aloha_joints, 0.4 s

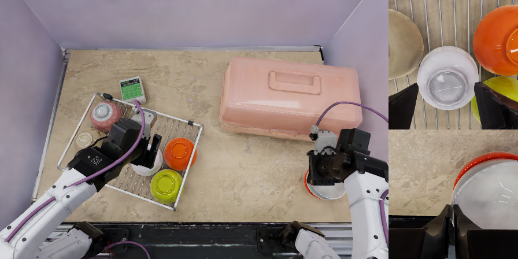R joints -21 70 49 -57 -5 -22, 182 -374 98, 19 1 -98, 1 -100 -1, 4. L joints -31 75 54 -35 -6 -9, 270 152 134, 51 -20 -83, -36 -93 1, 72. Camera 79 -16 847, 34 1 -94, 0 -100 -1
[-0.546, 1.300, 0.943, -0.610, -0.104, -0.157, 0.82, -0.375, 1.225, 0.851, -1.000, -0.080, -0.381, 0.05]

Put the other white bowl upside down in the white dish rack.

[-0.405, 1.226, 0.988, -0.687, 0.146, -0.197, 0.81, -0.405, 1.254, 1.147, -1.286, -0.188, -0.381, 0.00]
